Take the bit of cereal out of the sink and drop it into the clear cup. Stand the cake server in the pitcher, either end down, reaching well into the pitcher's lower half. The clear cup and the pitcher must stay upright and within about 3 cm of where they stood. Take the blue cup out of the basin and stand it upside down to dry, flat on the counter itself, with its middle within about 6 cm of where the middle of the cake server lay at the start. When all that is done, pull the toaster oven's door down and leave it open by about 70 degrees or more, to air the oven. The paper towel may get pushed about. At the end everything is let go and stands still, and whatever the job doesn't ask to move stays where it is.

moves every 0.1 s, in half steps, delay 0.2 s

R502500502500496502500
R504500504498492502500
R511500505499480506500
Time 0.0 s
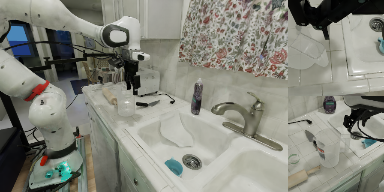C522 R481566414499600500454500589088e376484362

R517498508497470510500
R527494511496458515500
R534492512494452519500
R540490512492448521500
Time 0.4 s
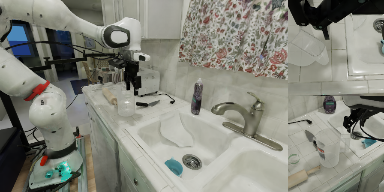C522 R482567416497600499444499583088e379483362

R544490511490446521500
R544490511490444521500
R544488511490444521500
R542490511490442519500
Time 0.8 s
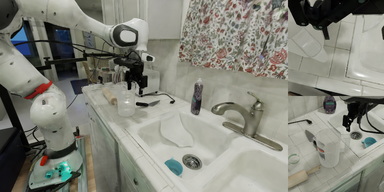C522 R486567418489599495425495565088e388481366

R542492511492444519500
R538498518494444519500
R534502520496444521500
R531510525498442520500
